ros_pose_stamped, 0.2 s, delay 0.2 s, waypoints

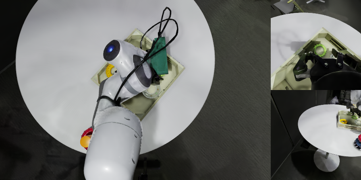R 693 -182 37, 2 -54 -84, -100 -8 3, 77. Camera 496 -78 963, 12 0 -99, 4 -100 0
pose: {position: {x: 0.6926, y: -0.1815, z: 0.0374}, orientation: {x: 0.710, y: -0.646, z: 0.195, w: 0.202}}
gripper: {position: 0.0767}

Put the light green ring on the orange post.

pose: {position: {x: 0.7057, y: -0.1861, z: 0.0188}, orientation: {x: 0.711, y: -0.645, z: 0.206, w: 0.191}}
gripper: {position: 0.0763}
